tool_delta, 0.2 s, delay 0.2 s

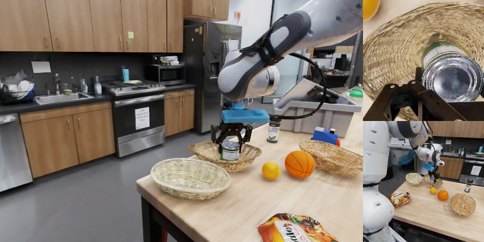R 174 342 701, 0 100 0, -100 0 -10, 68. Camera 398, 0 31 95, 100 -1 0

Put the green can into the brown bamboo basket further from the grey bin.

R503496503500500500459
